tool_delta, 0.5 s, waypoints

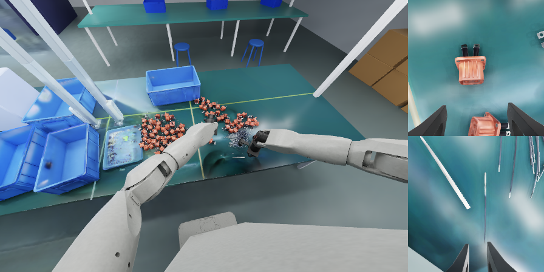R 324 798 374, -1 100 0, 48 1 88, 17. L 53 769 541, 5 90 43, 99 0 -12, 57. Base. Head -12 57. Camera 852, 1 84 55, 100 -2 0

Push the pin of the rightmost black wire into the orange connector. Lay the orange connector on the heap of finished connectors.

R500500500500500500501 L501490501501501500501 B500500500
